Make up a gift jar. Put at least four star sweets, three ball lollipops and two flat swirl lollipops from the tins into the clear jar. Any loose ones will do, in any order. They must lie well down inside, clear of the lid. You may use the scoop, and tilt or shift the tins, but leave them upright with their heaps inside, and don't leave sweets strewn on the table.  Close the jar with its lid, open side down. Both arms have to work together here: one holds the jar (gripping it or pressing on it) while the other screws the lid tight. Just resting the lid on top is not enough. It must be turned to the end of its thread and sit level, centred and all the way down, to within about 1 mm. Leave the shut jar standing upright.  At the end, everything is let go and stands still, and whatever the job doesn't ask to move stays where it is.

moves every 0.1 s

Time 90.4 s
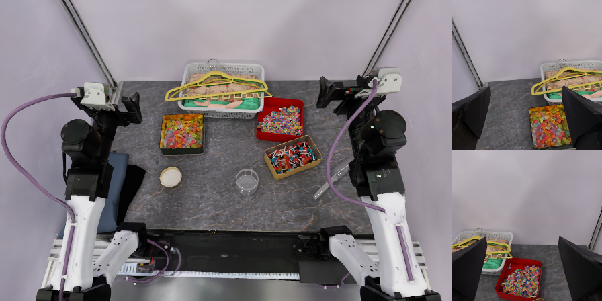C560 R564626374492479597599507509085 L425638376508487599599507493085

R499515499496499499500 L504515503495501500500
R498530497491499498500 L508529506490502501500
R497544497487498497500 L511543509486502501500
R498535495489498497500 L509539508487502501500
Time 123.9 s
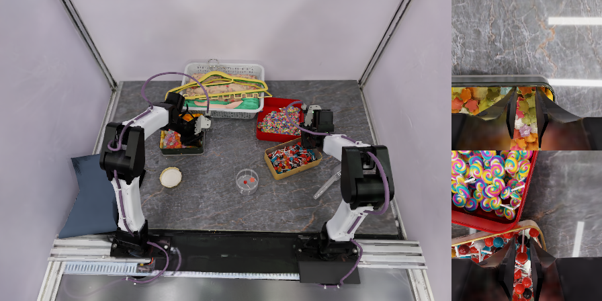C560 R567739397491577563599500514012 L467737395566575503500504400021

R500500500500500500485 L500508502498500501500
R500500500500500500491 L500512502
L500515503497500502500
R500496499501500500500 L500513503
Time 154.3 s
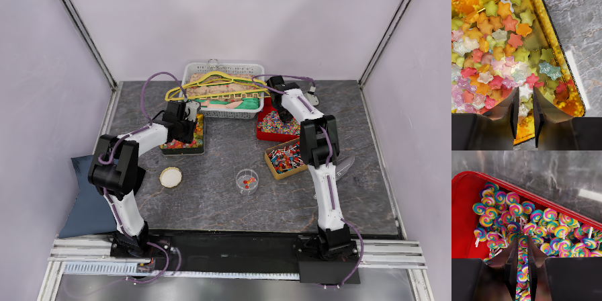C560 R557741428552579532527521406009 L456735402524579556592501460015

L509456492507498497490
L518455485505496497490
L521465481502496498490
R500498500 L526477476497493498490
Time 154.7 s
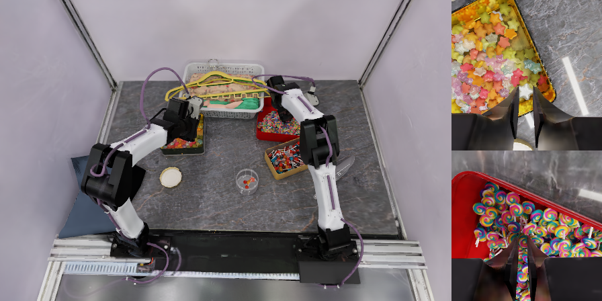C560 R557741428552579532527521406009 L462725399526576559592500460015

R500494499501500501500 L526484474495490498490
R501490498 L529489472493488499490
R500490499 L521489478495490499490
R500486498503500501500 L520488478495489499490
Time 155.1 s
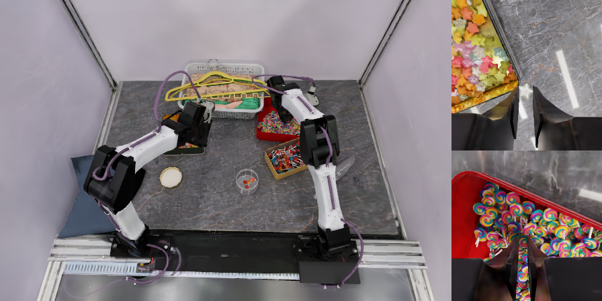C560 R557740428552579532527521406009 L472724390523580555593498464015

R500482497503500501500 L520490478494487499490
R500478497504500501500 L525491473492486499490
R501477497503500501500 L521493478494489499490
R502478498 L521498477493489500490
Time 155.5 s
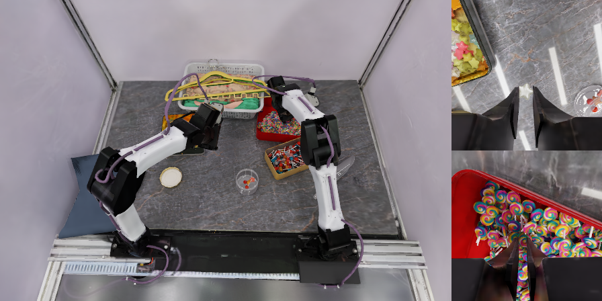C560 R556740427550580533526523406007 L481720383521582553596494472015

R503478498 L518503476491488501490
R503478499 L524503472490487501490
R503478499 L520502477492490501490
R503478499 L520501475492489501490
